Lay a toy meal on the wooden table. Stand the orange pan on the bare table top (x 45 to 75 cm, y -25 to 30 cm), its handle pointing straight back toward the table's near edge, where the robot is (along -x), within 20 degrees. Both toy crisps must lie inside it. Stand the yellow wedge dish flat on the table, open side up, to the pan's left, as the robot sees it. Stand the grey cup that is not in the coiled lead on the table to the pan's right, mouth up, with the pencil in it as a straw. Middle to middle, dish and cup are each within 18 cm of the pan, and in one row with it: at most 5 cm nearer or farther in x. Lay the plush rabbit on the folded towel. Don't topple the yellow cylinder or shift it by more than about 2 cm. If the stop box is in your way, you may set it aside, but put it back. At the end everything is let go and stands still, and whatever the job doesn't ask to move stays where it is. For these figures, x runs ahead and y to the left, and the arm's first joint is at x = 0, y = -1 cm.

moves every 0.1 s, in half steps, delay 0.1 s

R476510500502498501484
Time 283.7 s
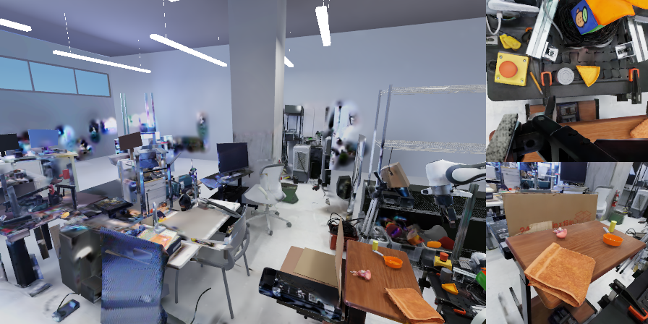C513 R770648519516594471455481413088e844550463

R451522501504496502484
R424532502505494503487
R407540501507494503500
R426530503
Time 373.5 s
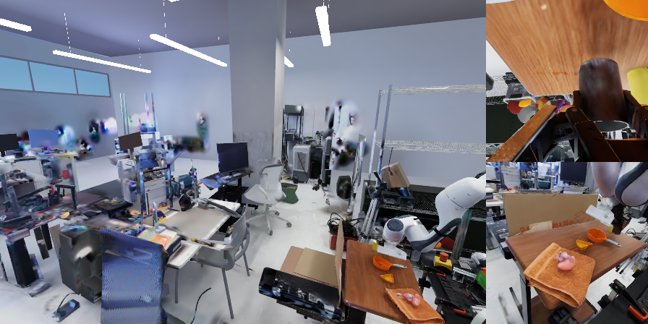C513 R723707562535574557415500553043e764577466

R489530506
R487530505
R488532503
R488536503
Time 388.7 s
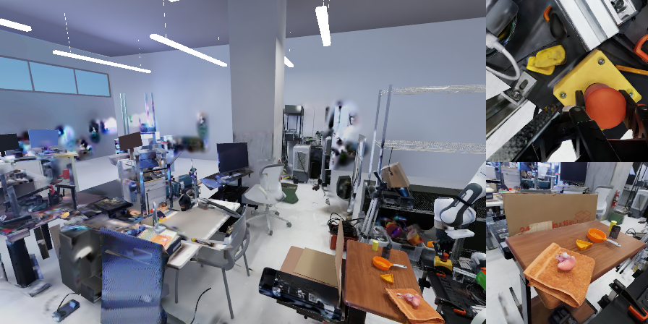C513 R793709543505599484402501479038e816552488

R472428502
R451440515
R435452529
R421470540
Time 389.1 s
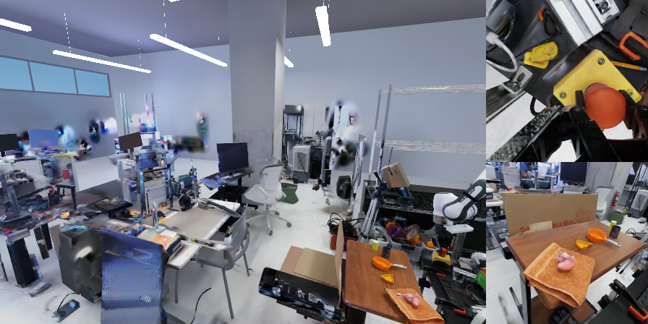C513 R789701544503599485402500480038e824550484

R409484543
R403498547495500496490
R404508550494500493490
R406514553494498493490
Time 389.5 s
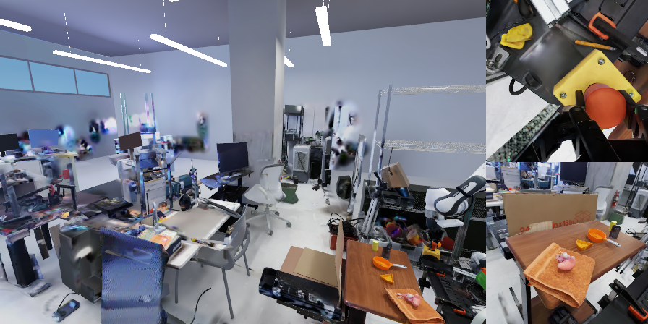C513 R777696549500599486402497481038e820551484

R406516553494498493490
R404518554494496493490
R403518552494496495490
R401520551494496495490
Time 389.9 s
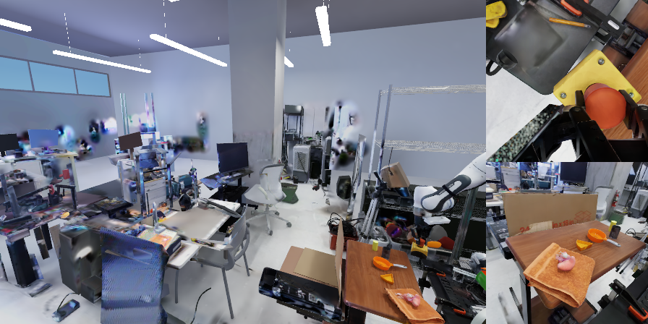C513 R765695557501599486402499482038e809553488

R405524548494496495490
R424524535494494495490
R432530528493494497490
R439534522493496497490
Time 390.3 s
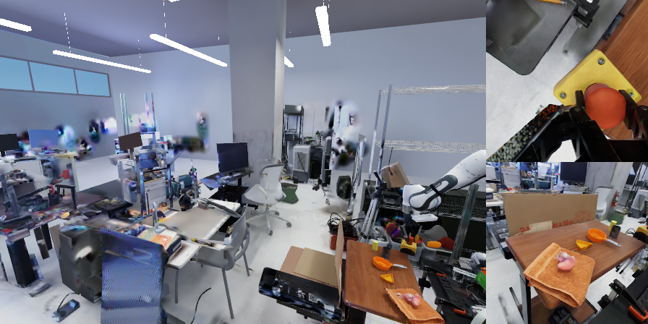C513 R754695563502599486402500482038e800557492

R443534518492496498490
R448534516492496498490
R458530509492496498490
R468534503492496498490
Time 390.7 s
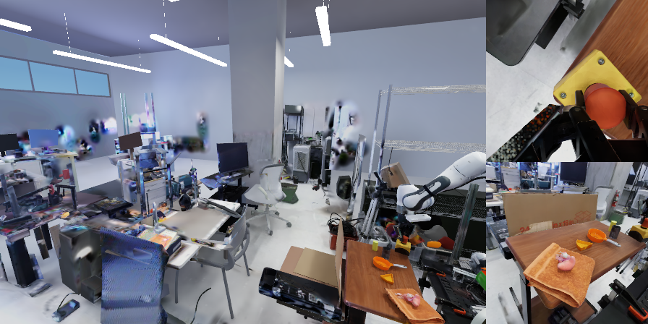C513 R749697567503599486402500482038e795560494

R477536498492496498490
R480540495492496498490
R480542495491496500490
R480542495493494501490
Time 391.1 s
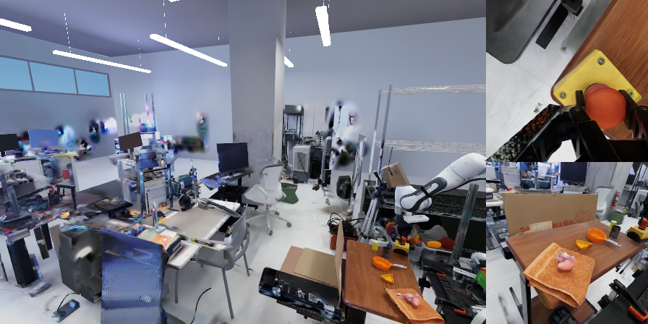C513 R748699567504599486402501482038e792561495

R479538497493494501490
R479534497495496502490
R478528499495496502490
R478526499495496502490
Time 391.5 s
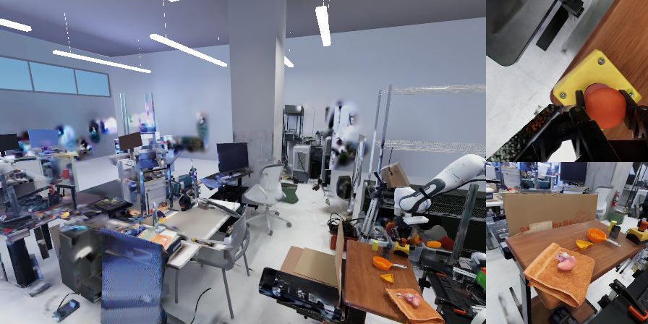C513 R748701567504599485402502482038e791562496

R480524500495496502490
R480524500495496502490
R485522499
R489516499
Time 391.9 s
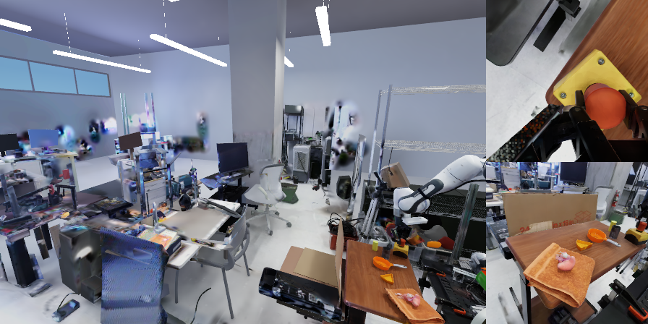C513 R746702567503599484402500481038e790563496

R496508500
hold
hold
R502500496
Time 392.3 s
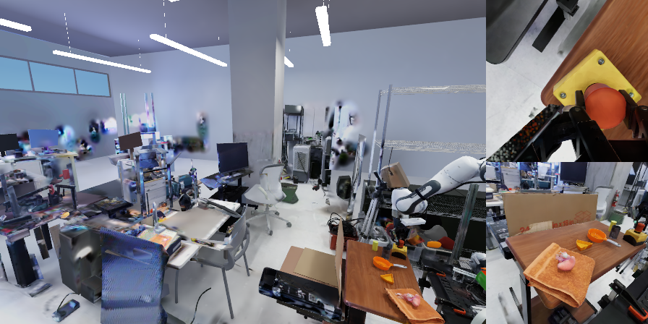C513 R745704567504598483402500480038e788565498

R502500496
R502500496
R502500496
R502500496
R502500496
R502500496
R502500496
R502500496
R502500496
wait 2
R501500498500500500514
R501500498500500500514
R501500498500500500514
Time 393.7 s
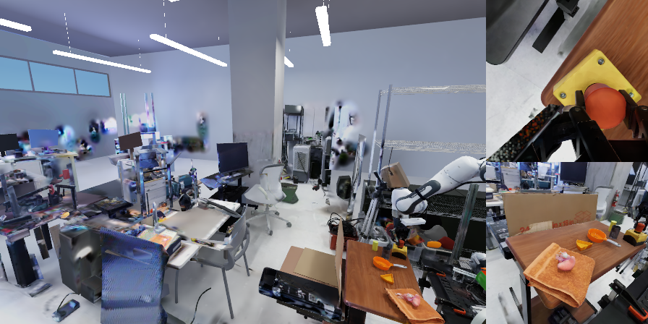C513 R745704567504598483402500480041e788565498

R500500500502500501508
hold
hold
hold
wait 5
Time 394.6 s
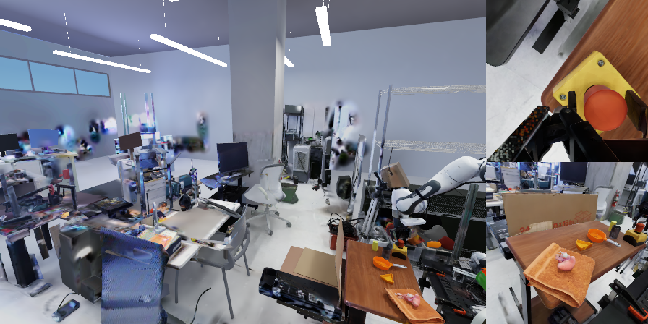C513 R745704567504598482402500480052e788565498

hold
hold
hold
hold
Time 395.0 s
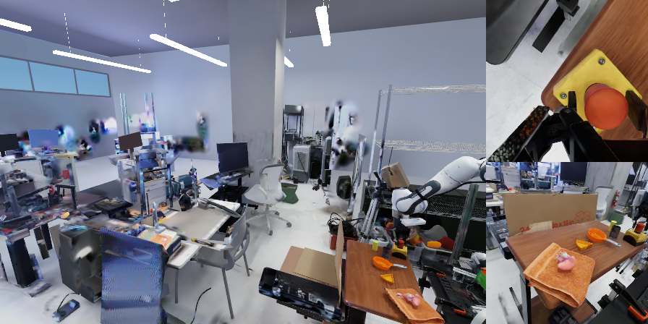C513 R745704567504599483402500480052e788565498

R501496498
hold
hold
hold
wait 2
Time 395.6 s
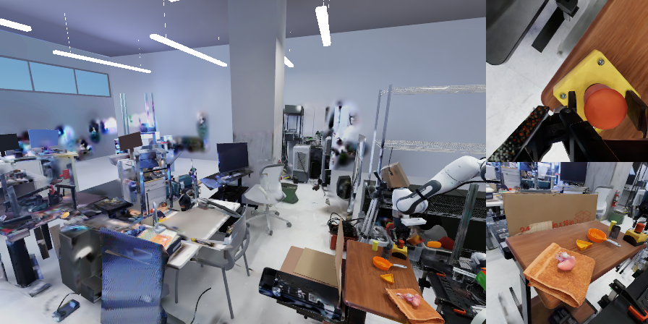C513 R745704567503599483402500480052e789564497

hold
R500480500
R500458500
R507440494500492500500
R518430486500484500500
R532446473502472501500
R544466463503460504500
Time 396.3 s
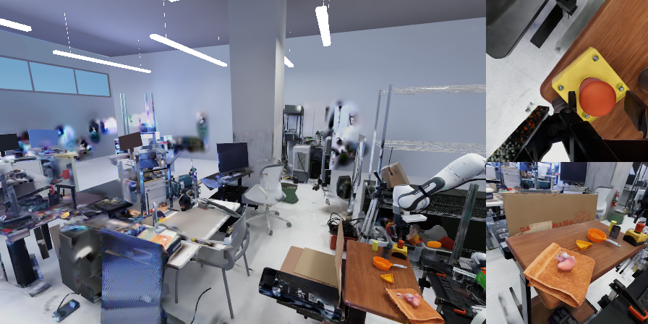C513 R745697567502599485403498475052e792561495

R551486458505454504500
R553500458506450507500
R550508459507448508500
R547512460507448510500
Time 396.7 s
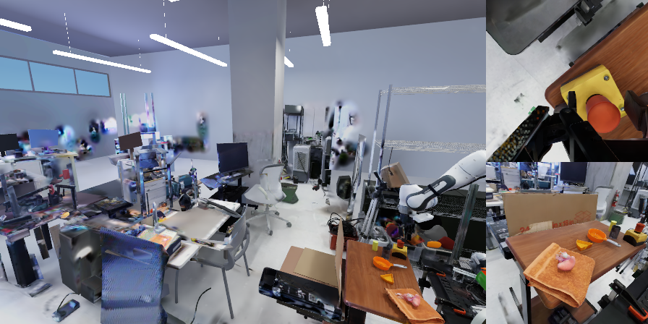C513 R751695562502599487411496454052e799557491

R546514462507448510500
R546514464506446511500
R545514466504446511500
R546514468504448511500
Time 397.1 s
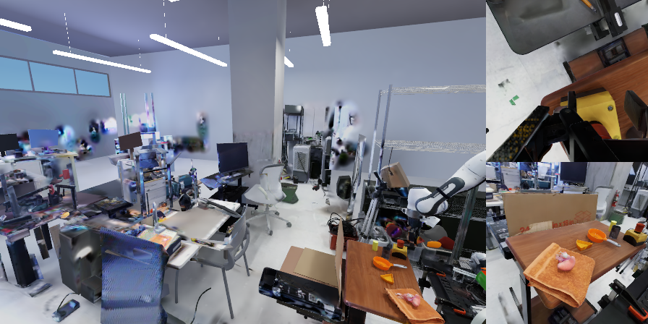C513 R757698555500599490427493432052e805555489

R546514468503448512500
R543514469502448514500
R541514469500448513500
R539512468499450515500
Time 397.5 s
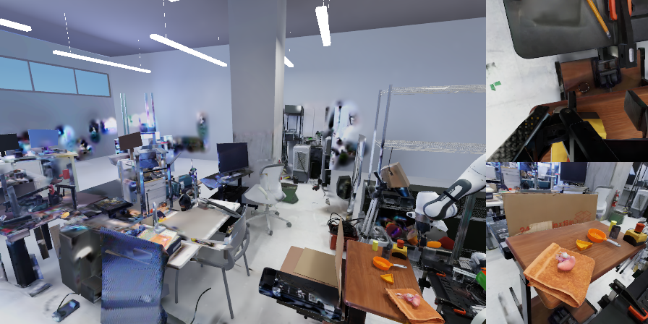C513 R764701550497599490449490415052e809553488

R539514470498450514500
R538514471498452514500
R526508483499466511500
R522506486499468511500
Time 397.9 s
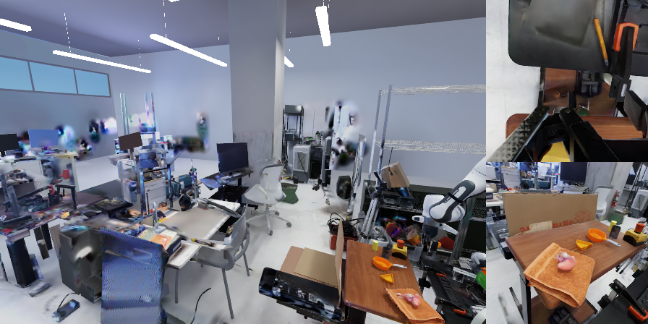C513 R770705544494599487472486405052e811552487

R519504489499470511500
R519504489500472509500
R514502493498478508500
R511502496499482506500
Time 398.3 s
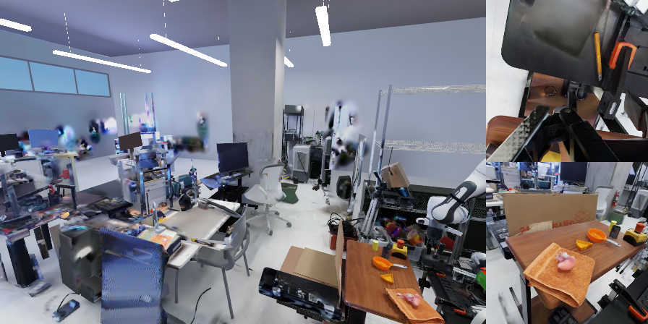C513 R773706540493599484488484402052e813552486

R510500498499484506500
R510500498499484506500
R510502498499484506500
R510500498499486506500
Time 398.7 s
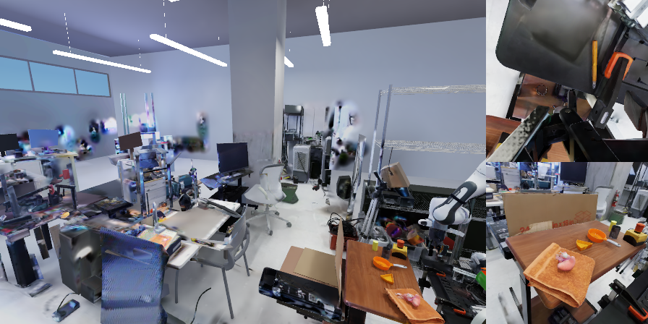C513 R775707538492598483498483402052e813552486

R506498501499490506500
R502496505500494504500
R500494509
R498494510
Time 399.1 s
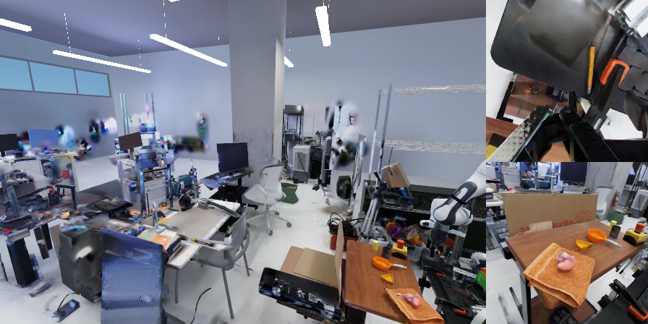C513 R777708537492598482504482402052e813552487

R498494510
R498494510
R498494510
R498496508
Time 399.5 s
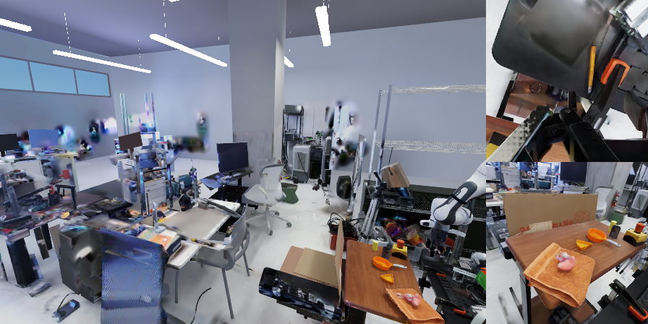C513 R777708538491598482504482402052e814552486

R497498505
R496500503
R496500503
hold
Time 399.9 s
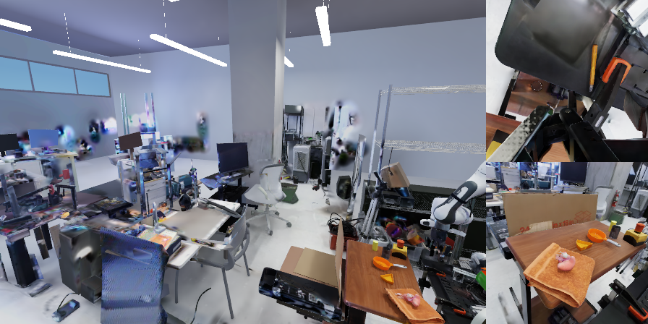C513 R777707538491598482504483402052e814552486

hold
hold
hold
hold
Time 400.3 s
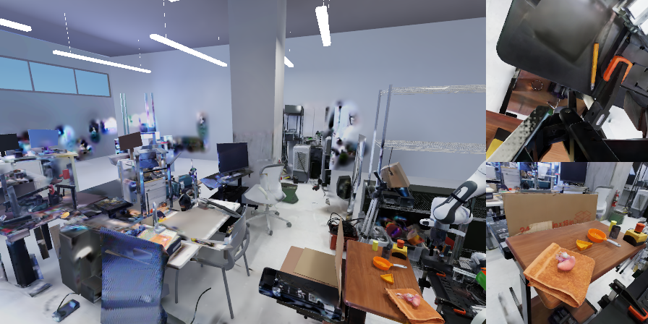C513 R776707539490598483504483402052e814552486

hold
R511526494498502499466
R523550489498502499466
R533566487499500497469
R539576487503498495480
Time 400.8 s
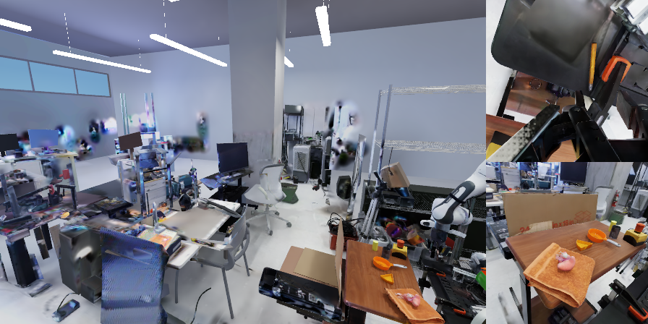C513 R777709537488597481503481402033e812552487

R534560494503498493490
R529550496503498495500
R523540498504498495500
R519532502
